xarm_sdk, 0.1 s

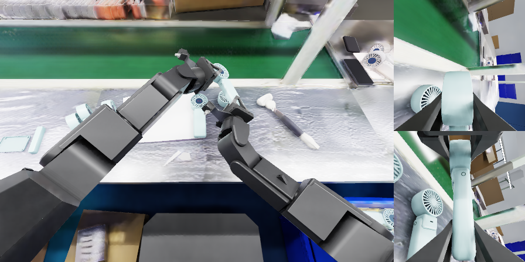R 587 -99 101, 98 -17 -12, 3 -49 87, 23. L 687 -39 128, 62 -68 -40, 3 -49 87, 31. Base. Camera 217 26 549, 50 0 -87, 0 -100 0
right.set_servo_cartesian([587.3, -99.2, 101.3, 98.0, -28.1, 76.5])
right.set_gripper_position(197)
left.set_servo_cartesian([686.6, -38.9, 127.8, 114.6, -16.1, 35.1])
left.set_gripper_position(266)
base.move(0.0, 0.0, 0.0)

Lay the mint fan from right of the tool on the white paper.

right.set_servo_cartesian([587.7, -98.6, 101.7, 97.8, -28.1, 76.9])
right.set_gripper_position(514)
left.set_servo_cartesian([687.5, -38.6, 127.0, 115.0, -16.0, 35.1])
left.set_gripper_position(0)
base.move(-0.1, -0.1, 0.0)
